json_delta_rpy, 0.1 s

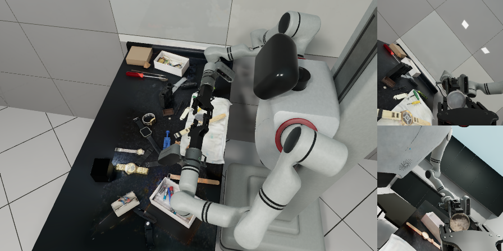R 267 -36 191, 1 100 0, 77 0 64, 56. L 267 -12 191, 0 -100 0, -64 0 77, 48. Camera 211 563 966, 10 -57 -82, -98 -17 0

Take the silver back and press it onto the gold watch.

{"right": {"position": {"x": 0.0, "y": -0.2, "z": -0.4}, "rotation": {"roll": 0.3, "pitch": -0.4, "yaw": 0.0}, "grip": 0.64}, "left": {"grip": 0.67}}
